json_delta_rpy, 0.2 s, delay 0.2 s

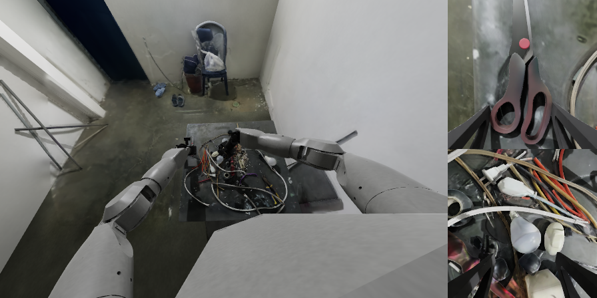R 549 -66 87, -9 49 -87, 88 44 16, 71. L 683 168 22, 39 -10 -91, -24 -97 1, 71. Base. Head -17 63. Camera 176 40 923, 44 -13 -89, -29 -96 0

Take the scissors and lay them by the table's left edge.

{"right": {"position": {"x": 2.7, "y": 2.3, "z": -5.8}, "rotation": {"roll": -1.7, "pitch": -1.0, "yaw": 2.0}}, "left": {"position": {"x": 0.3, "y": 0.3, "z": 0.1}, "grip": 0.33}}
